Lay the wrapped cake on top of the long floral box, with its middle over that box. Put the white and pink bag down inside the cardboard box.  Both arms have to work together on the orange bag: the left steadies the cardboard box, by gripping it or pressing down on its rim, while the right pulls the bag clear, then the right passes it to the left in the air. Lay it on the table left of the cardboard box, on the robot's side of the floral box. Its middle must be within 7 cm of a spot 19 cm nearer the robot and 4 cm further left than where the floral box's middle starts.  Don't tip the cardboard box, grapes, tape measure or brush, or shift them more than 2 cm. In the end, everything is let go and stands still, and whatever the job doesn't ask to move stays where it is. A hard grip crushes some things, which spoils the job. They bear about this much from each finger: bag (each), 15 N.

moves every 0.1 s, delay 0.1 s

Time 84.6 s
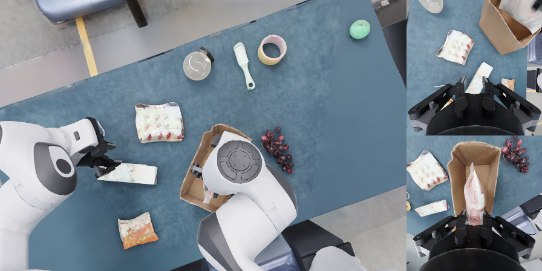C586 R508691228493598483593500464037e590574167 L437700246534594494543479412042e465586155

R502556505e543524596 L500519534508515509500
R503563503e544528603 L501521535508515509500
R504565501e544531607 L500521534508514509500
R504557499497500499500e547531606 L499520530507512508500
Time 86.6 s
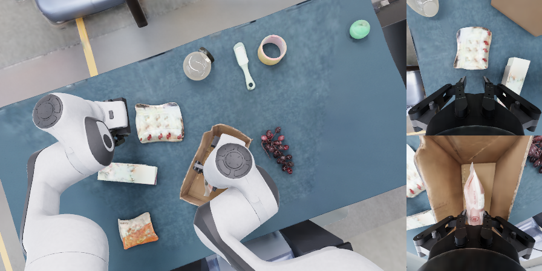C586 R508714229493598484593501464037e578579174 L439716267516599502517499402042e465596168

R499505502e580521596
R498500503e583520594
R498497503e586518593
R499496502e587518592
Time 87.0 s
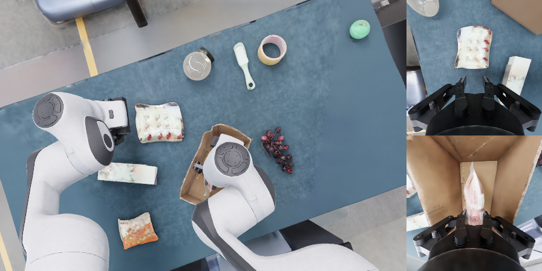C586 R508717229493598483593500464037e576581175 L439716268515599503517500401042e465596168

R501497501e587518592
R502498500e587518592
R503499499e587518592
R502499499e587518592
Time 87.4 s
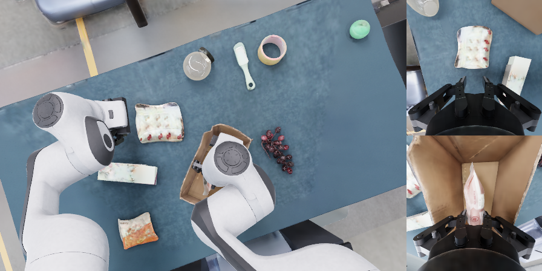C586 R507717230493598483593501464037e576581175 L438716268515599503517500401042e465596168

R502499498e587518592
R501499497e587518592
R501499497e587518592
R501499497e587518592
R501499498e587518592
Re587518592
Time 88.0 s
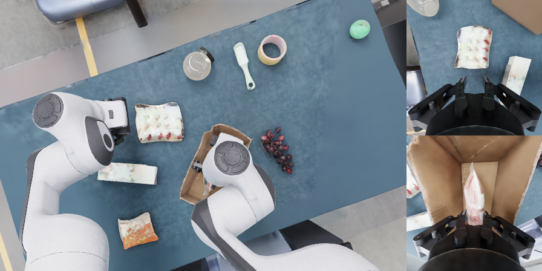C586 R508717229493598483593501464037e576581175 L438716268515599503517500401042e465596168

Re587518593
Re587518593
Re587518593
Re587518593
R501499499500501500510
R501499499500501500510 L500498500500500499500
R501484499500500500508
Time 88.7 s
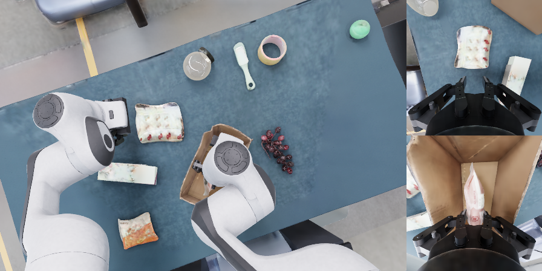C586 R508717229493598483593500464043e576580175 L439716268515599502517500401042e465596168

R500469499
R500455500e521487482
R500459501e518489482
R500457504502501498500
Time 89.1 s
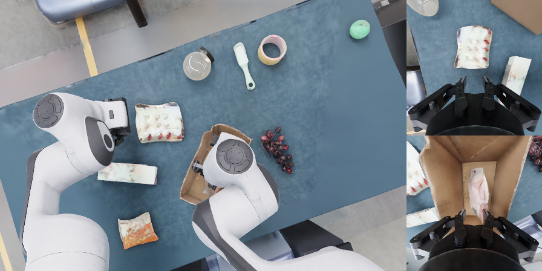C586 R508710229492598482593501464046e579579173 L439716268515599502517500401042e465596168

R498457505502503497500 L500498500501500498500
R498455508502504496500
R499466510502504497500
R497470521503510496500
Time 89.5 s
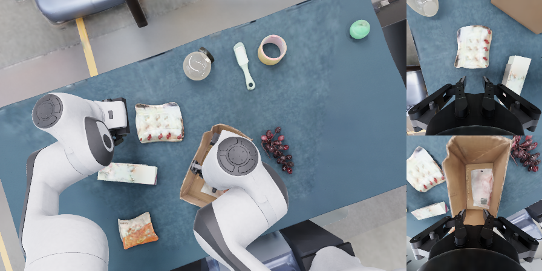C586 R506697229491598481593501463046e585576169 L438716268515599503516500401042e465596168

R494474530504516495500 L502500501
R494480531504516494500 L503500501
R490486538504519493500 L503500501
R488494543505522492500 L502500500500500498500
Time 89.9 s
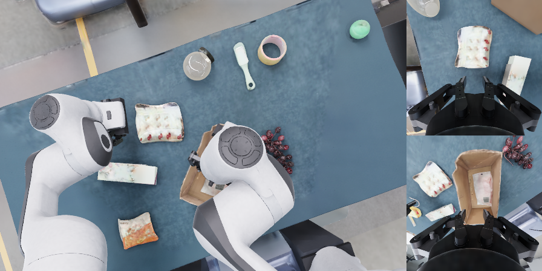C586 R504688234489598483588502452046e587575169 L438715268516599503517501401042e464596168

R486501551505525491500e455516505 L501500500
R484507555505527490500e446521506
R481510557505528490500
R477511556505528491500
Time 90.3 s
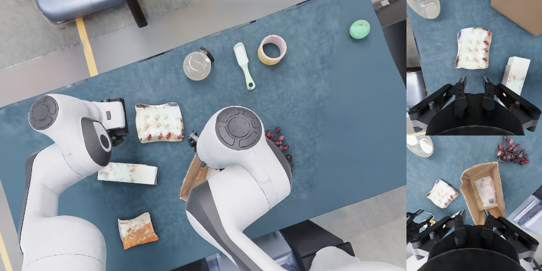C586 R502685245488598487574500432046e582577170 L438715267518598503517500401042e464596168

R475511555505528491500 L500500502500500499500
R476510555505528491500 L500500502
R478511556504528491500 L500500502
R480513557504529492500 L499501502500500499500
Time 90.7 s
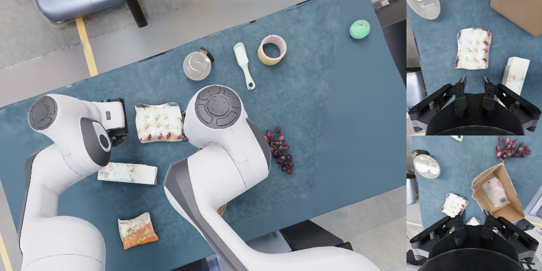C586 R495685257491599493553499415046e569583172 L439715267518598503517500401042e464596168

R482522556504528492500 L499501502
R484531555504528492500e448550522 L499501502
R488531543503521493500e456544518 L499502502
R492541533502515494500 L500502502500500499500
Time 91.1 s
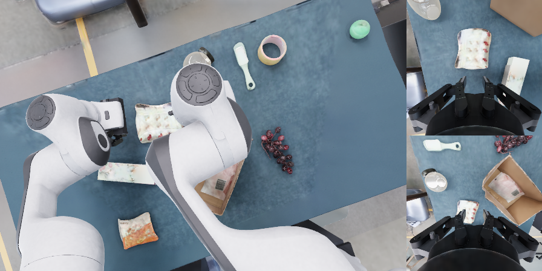C586 R490688269493600497529499404046e559591176 L438715268519598503517500401042e464596168

R495548524502511494500 L500503502
R497552518502509495500 L500503502
R499544517502508496500 L499503502
R499541515502506498500 L499503502
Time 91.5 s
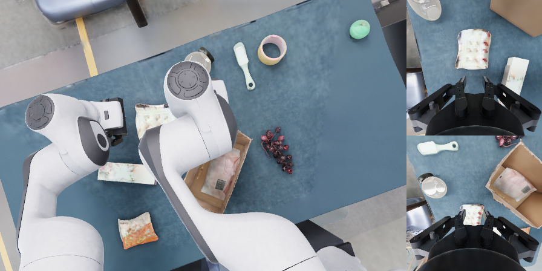C586 R489698273497600498521499402046e551599178 L438715268519598503517500401042e463596168

R499537513502505498500 L499502502
R499533512502504499500
R500531511502504499500
R500529510502503499500 L500499500500500499500
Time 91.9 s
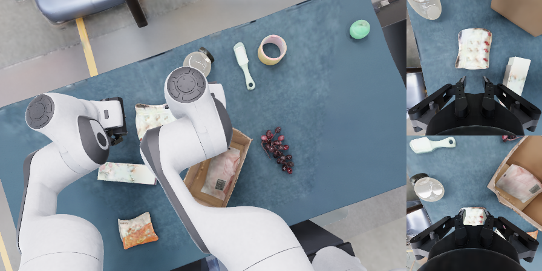C586 R489706274497600498519499402046e548603179 L438715268520598503517500401042e463597168

R501527509502503499500
R502525509502503499500
R503524508501503499500
R503524508
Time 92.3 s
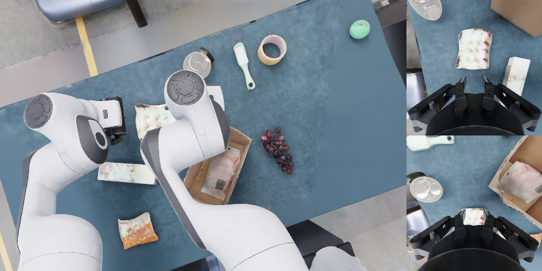C586 R488710274498600499518499402046e547604179 L438715268520598503517500401042e463597168

R503524508e491514505
R503522508e492513504
R504519509
R504516510
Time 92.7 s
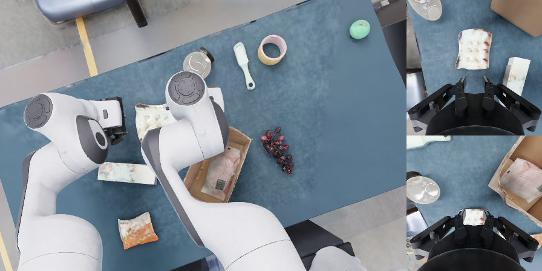C586 R488713273497600498517498401046e546606179 L438715268520598503517500401042e463597168

R504514510
R504513510
R503512508
R502509506
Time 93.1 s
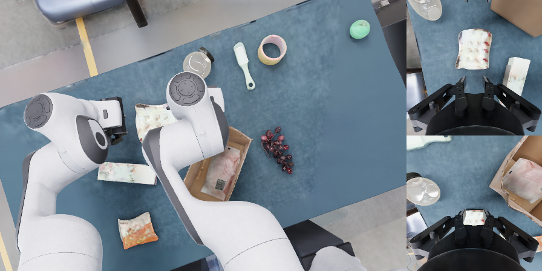C586 R489715275498600499516499401046e545607180 L438715268520598503517500401042e463597168

R500505504
R498500503
R497497502
R497497501
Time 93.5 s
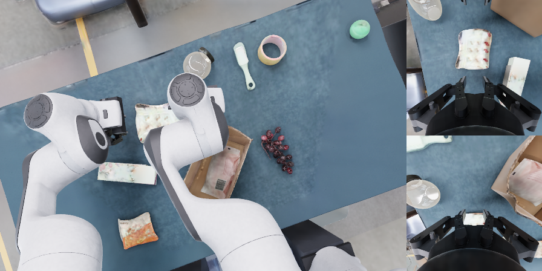C586 R490717276499600500515500401046e544608180 L438715268521598503517500401042e463597168

R498498499
R499500498
R500500497
R500501497
R501500498
R501500498
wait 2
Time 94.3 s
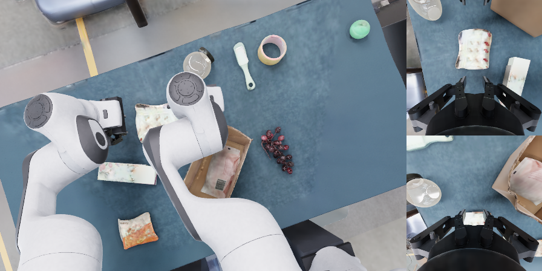C586 R489717276498600500516500401046e545608180 L438715268521598503517500401042e463597168

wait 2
R499514499 L501515500
R499529499 L501530500
R499531500 L501532500
R500540504 L501541502
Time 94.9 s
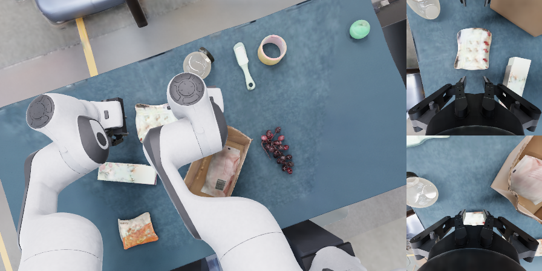C586 R489719275498600498516498401046e544609181 L438718268521598503516499401042e462598169

R500543506 L501542503
R499538506503499500500 L501536504
R498532507503499500500 L501528505
R497525507503499500500 L501520506
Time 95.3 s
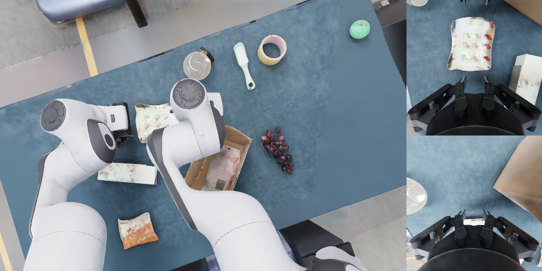C586 R489731274498600497516498401046e542614183 L439730267521598502517498401042e460603173

R496517507503500500500 L501512507
R495512507503500500500e493513499 L501508508
R494507506503500500500 L503505508
R494505506503500500500 L504504509
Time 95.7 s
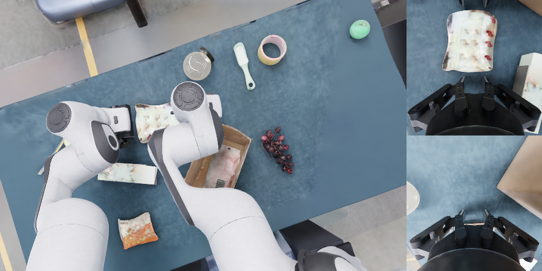C586 R489736274498600497516498401046e540618184 L439734266522598502517498401042e460605174

R494503506503500500500 L505503509
R493502505503500500500 L506502509
R493502504503500499500 L507502508
R492502504503500499500 L507502508
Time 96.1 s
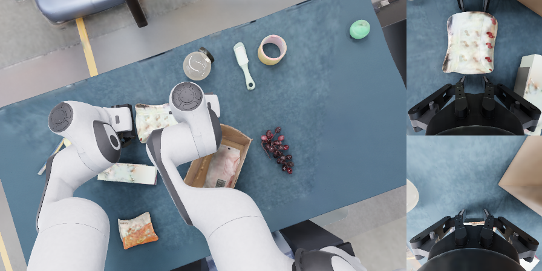C586 R487736274497600498516498401046e540619184 L440735267522598502516498401042e460606175

R493503503 L507502508
R493503502 L507502507
R493503501 L507503507
R493503501 L507503506
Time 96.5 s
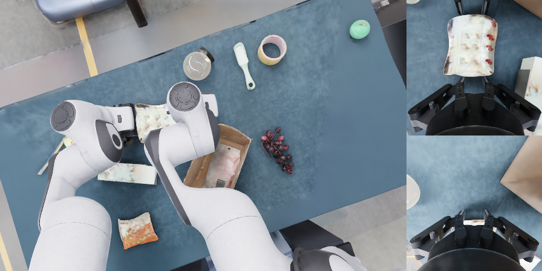C586 R486736275497600498517499401046e540619184 L442734267522598502515499401042e460606175

R493503501 L508503506
R492503500 L508503506
R490503500 L511502506
R488503500 L513502506
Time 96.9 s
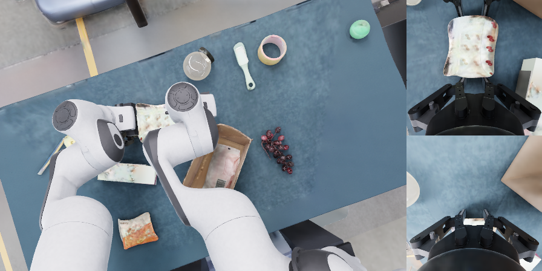C586 R485736275497600498518499402046e539620184 L443735268522598502515499401042e460606175

R489502500 L513502505
R489502500 L512502505
R490502499502502499500 L513502505
R490502499502502499500 L513502504
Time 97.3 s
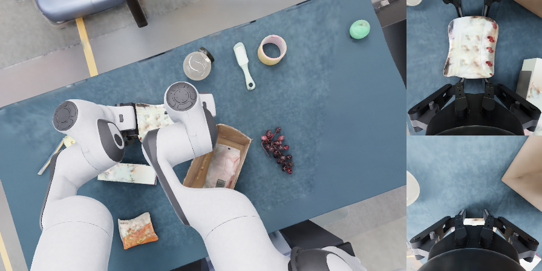C586 R484737275497600498518499402046e539620184 L443734268522598503515499401042e460606175

R490502499502502499500 L513502504
R490502499502502499500 L513502504
R490502499 L513502503
R490502499 L513502503
R490502499 L513502503
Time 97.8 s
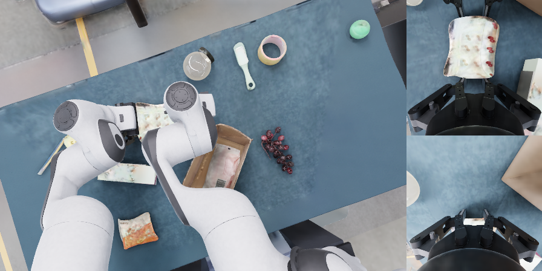C586 R484736275497600498517499401046e539621184 L443735269521598504515500401042e461605175

R490487499 L513489502
R490472499 L513475502
R489459497 L512462501
R488449495 L511451498
R483447484 L505448487
R478449473 L500451477
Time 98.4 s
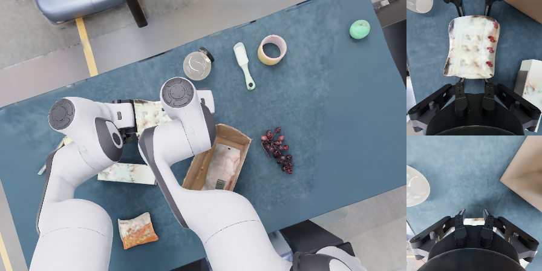C586 R484729277499600499517500401046e539619183 L442727270520598505516502401042e462603173

R471462461 L494464464
R467474452 L490476455
R475484459e498486471 L497487462
R476490457e497489471 L498492461
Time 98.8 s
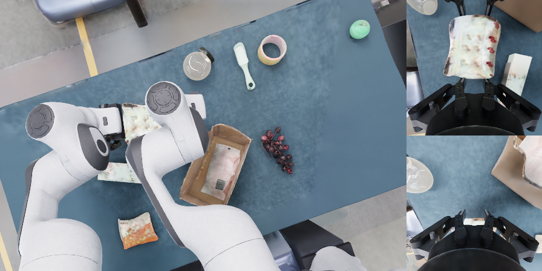C586 R477720270499600499517500402046e540614178 L435718263519598505517501402042e462596167

R476491457 L498494462
R480492466 L502493471
R476491463 L498492468
R474491460501502502500 L496491465
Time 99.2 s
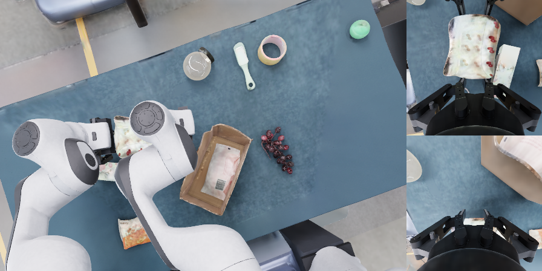C586 R471720260500600500518499402046e538614172 L430718254519598503517499402042e461593162

R479490467501502502500 L501491472
R476490463501502502500 L498491467
R474490460501502503500 L496490464
R479490467501502503500 L501490472
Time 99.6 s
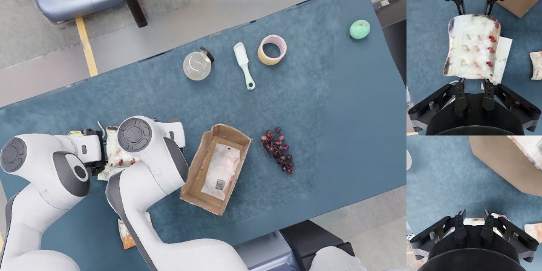C586 R465720252501600500518500402046e537614168 L424718246519598503518499402042e460590159

R478490465501502503500 L500490470
R479490467501502503500 L501490472
R479490468501502503500 L501491473
R483490474501502503500 L505491479
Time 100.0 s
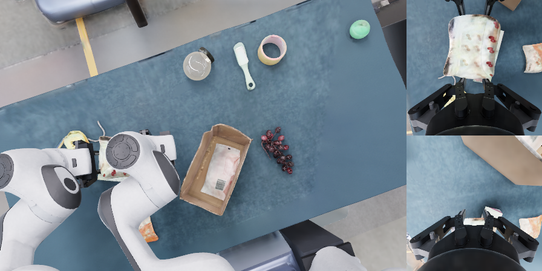C586 R460720244501600500518500402046e537614164 L419718238519598503517499402042e460588155

R484490477501502503500 L507491481
R486490479501502503500 L508491484
R486490481501502503500 L508491485
R486490481501502503500e501495487 L508491486
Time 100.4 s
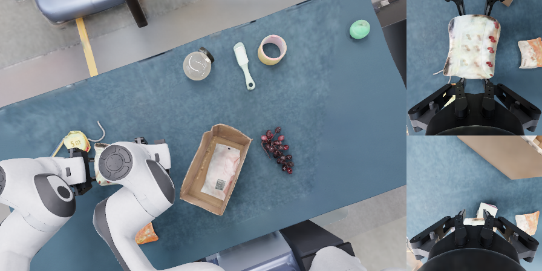C586 R457720239501600500518500402046e537614162 L416718233519598503517499402042e459587153

R486490482501502503500e501495487 L509491486
R486490483501502503500 L509491487
R487491483500502503500 L509492487
R487491484500502503500 L509493488
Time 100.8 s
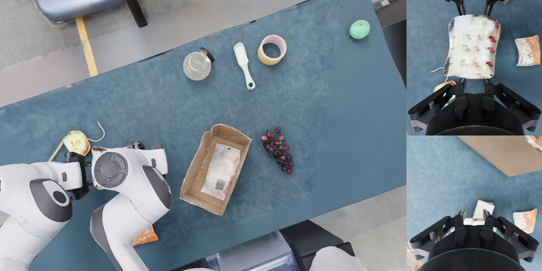C586 R455719236501600500518500402046e536614160 L414718230519598503517500402042e459587152

R488492486500502503500 L510493490
R489492489500502503500 L512493493
R490492491500502503500 L513493495
R491492492500502503500 L513493496
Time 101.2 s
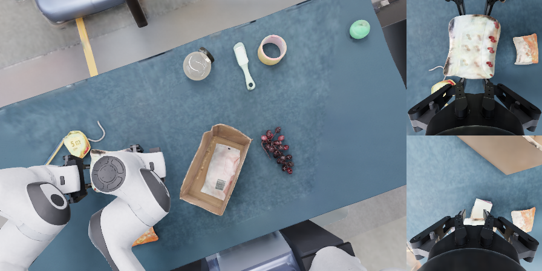C586 R455719234501600500518500402046e536614159 L413718228520598503517499402042e459586151

R491492492501502503500 L513492496
R491492492501502503500 L513492496
R491492492501502503500 L513492496
R491492492501502503500 L513493496
R491492492500502503500 L513493496
R492499490500502503500 L515501494
R493504488500502503500 L516507492
R494506488501502503500 L516509492
R494508488501502503500 L516512492
R493508489502502503500 L516512493
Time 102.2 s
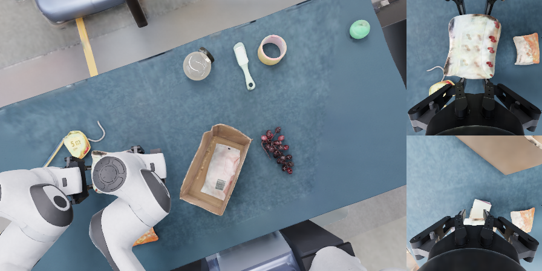C586 R455721233501600499517498402046e536614159 L414719227519598503517500402042e459586151

R492508491502501504500 L515512495
R492507492502501504500 L514512496
R491506493502501504500 L513511498
R491505494502501504500 L513512499
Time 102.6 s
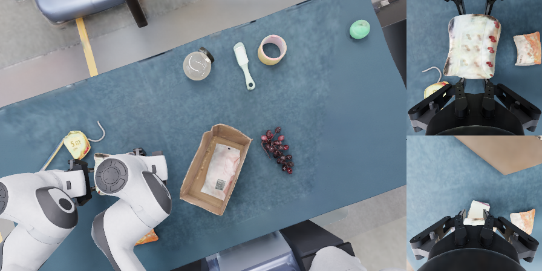C586 R456723232502600498517498401046e536615158 L415722225519598504518500402042e459586151

R490505495503501504500 L512512500
R490505496503501505500 L512512500
R490503496503501505500 L512509500
R490500496502501505500 L512507501
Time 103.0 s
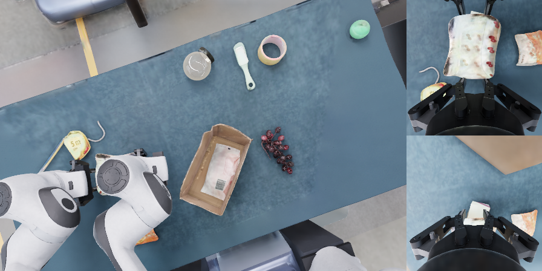C586 R456726231502600498517498401046e535616158 L415725225519598504518500402042e458587152

R490498496502501504500 L512505501
R490497496502501504500 L512505501
R490497496502501504500 L512505501
R490497496502501504500 L512505501
R490497496502501504500 L512505501
R490497496502501504500 L512505501
R497498497502501504500 L506502500
R504498498502501504500 L499500499
R512491499502500504500 L490493497
R521483500502500504500 L482486496
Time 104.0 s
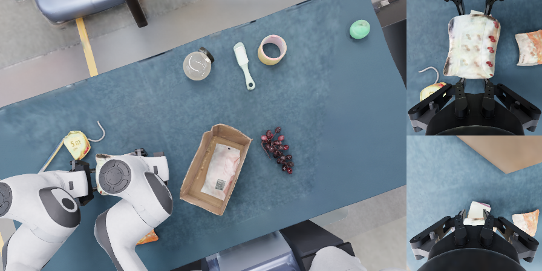C586 R456726232501600499516498401046e535615158 L414725225519598504518500402042e458587152

R523459499502500503500 L481462496
R523436497 L482440497
R522419495 L485421496
R523412492 L488408494
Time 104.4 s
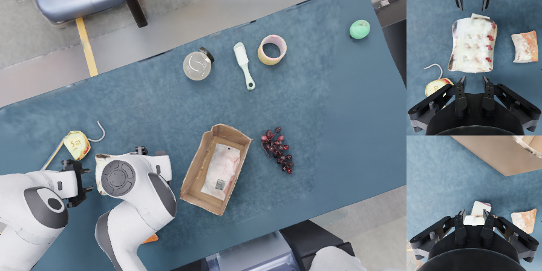C586 R457717234498600501516502401046e538611156 L411718225522598503517500402042e459586150

R523437491e529461488 L492429491
R522465491e520474490 L494455489
R521491493 L495481488
R520506495500501497500 L495497488
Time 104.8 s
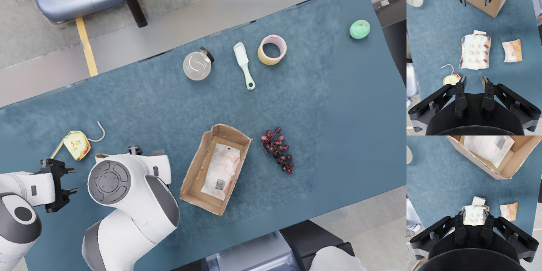C586 R458696233495600500517501401046e545601154 L409697226522597506516502401042e464580143

R519509497500501496500 L495502488
R517507498501501497500 L495501490
R514503500 L496499494
R509500500 L497497498
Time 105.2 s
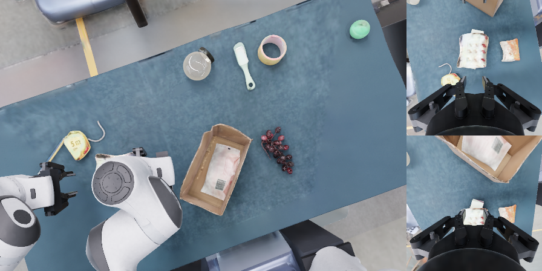C586 R461699232498600499517500401046e545601153 L409698224521598504516501401042e465580142

R504497500 L499497500
R501496499 L500497501
R500496499 L501496501
R500497499 L501496501
